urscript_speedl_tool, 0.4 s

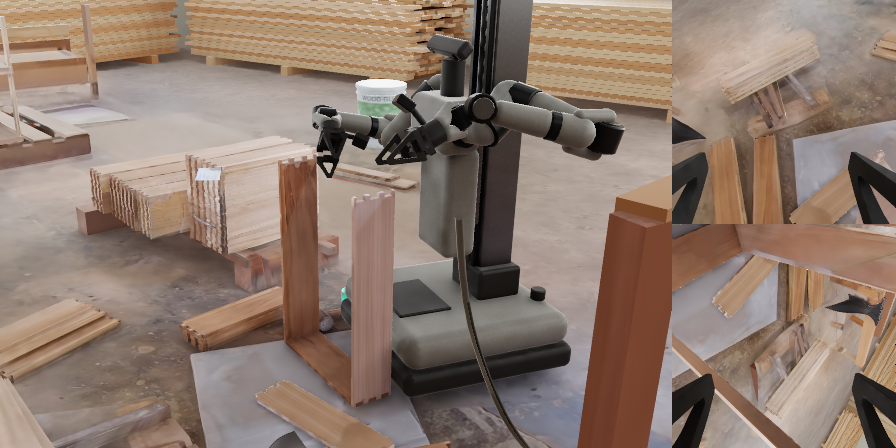R -10 566 2025, 6 64 -77, 21 -76 -62, 90. L 107 426 1564, -86 41 -30, -20 26 94, 90. Camera 1087, 0 34 94, 100 0 0

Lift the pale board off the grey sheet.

speedl(in_tool([0.053, -0.046, 0.110, -0.29, 0.18, 0.26]), a=5) # right
rq_move(2) # right
speedl(in_tool([0.000, 0.000, 0.000, 0.00, 0.00, 0.00]), a=5) # left
rq_move(2) # left
